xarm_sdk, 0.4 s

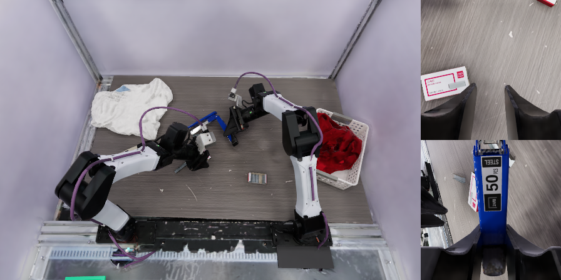R 392 -52 52, -14 87 -48, 48 -36 -80, 25. L 254 31 75, 21 -77 -60, -94 -32 8, 32. Camera -166 -1 948, 50 2 -86, 1 -100 -1
right.set_servo_cartesian([391.6, -51.7, 52.5, -120.7, -21.3, 21.2])
right.set_gripper_position(233)
left.set_servo_cartesian([254.1, 31.0, 74.7, 172.5, -53.0, -65.1])
left.set_gripper_position(303)

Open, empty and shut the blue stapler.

right.set_servo_cartesian([400.2, -54.5, 48.4, -124.0, -23.9, 22.4])
right.set_gripper_position(0)
left.set_servo_cartesian([254.1, 31.0, 74.7, 172.4, -53.1, -65.0])
left.set_gripper_position(305)
